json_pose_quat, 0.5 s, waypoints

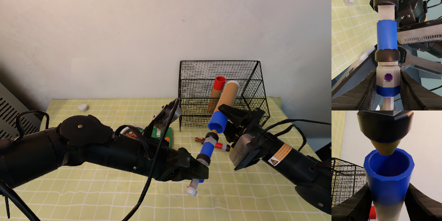R 273 -121 262, 81 59 0, 0 0 100, 40. L 123 -32 262, -8 -89 -45, -27 -42 87, 27. Camera 20 22 548, 69 2 -73, 1 -100 -2
{"right": {"position": [0.273, -0.121, 0.262], "rotation": [0.320, 0.321, 0.631, 0.630], "gripper": 0.040}, "left": {"position": [0.123, -0.032, 0.262], "rotation": [0.523, 0.841, -0.135, 0.036], "gripper": 0.027}}

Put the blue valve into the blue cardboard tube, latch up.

{"right": {"gripper": 0.000}, "left": {"position": [0.160, -0.053, 0.264], "rotation": [0.525, 0.840, -0.136, 0.035], "gripper": 0.024}}
